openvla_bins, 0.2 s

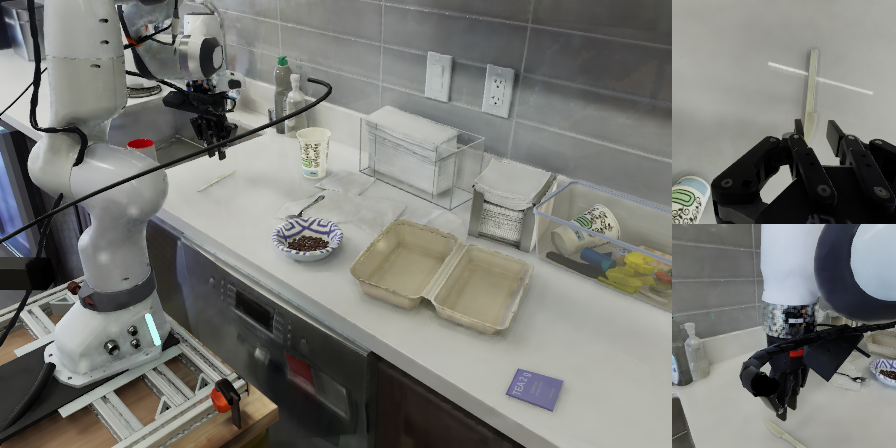R -305 -180 1525, 1 86 51, -86 -25 45, 32. Camera 688, 0 -86 -50

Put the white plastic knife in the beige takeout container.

125 139 131 128 128 128 91
